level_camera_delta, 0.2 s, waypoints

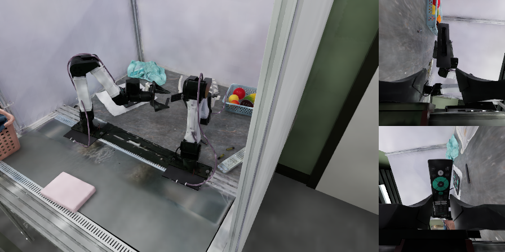R -19 759 1188, -37 4 93, -9 99 -8, 44. L -123 753 1142, 96 13 25, 12 -99 6, 85. Camera 902, 0 64 77, 100 0 0

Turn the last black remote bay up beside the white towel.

R500500500500500500456 L512492508503500499501
